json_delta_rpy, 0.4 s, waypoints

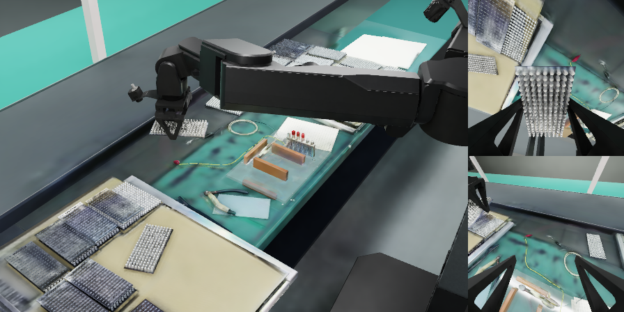R 521 -27 189, 85 26 -46, 28 -96 -3, 98. L 602 211 197, -2 3 -100, 41 -91 -4, 67. Camera -34 1019 892, 40 -69 -61, -86 -50 0

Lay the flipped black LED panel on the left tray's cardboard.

{"right": {"position": {"x": 0.8, "y": -120.9, "z": -4.5}, "rotation": {"roll": -6.7, "pitch": 22.8, "yaw": -10.3}, "grip": 1.00}, "left": {"position": {"x": -74.3, "y": 112.7, "z": -24.4}, "rotation": {"roll": -1.4, "pitch": 0.4, "yaw": -9.1}, "grip": 0.56}}
